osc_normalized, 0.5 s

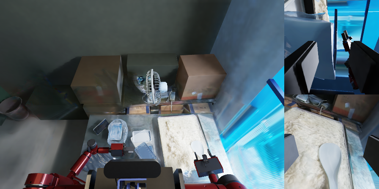R 283 -436 217, 92 -1 -39, 12 -95 30, 78. L 337 51 142, 2 -100 -7, 0 -7 100, 37. Camera -58 -27 1274, 63 0 -77, -1 -100 0

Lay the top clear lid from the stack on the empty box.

[0.000, 0.000, 0.000, 0.000, 0.000, 0.000, -0.99, 0.004, -0.099, 0.000, 0.005, 0.000, 0.002, 0.40]
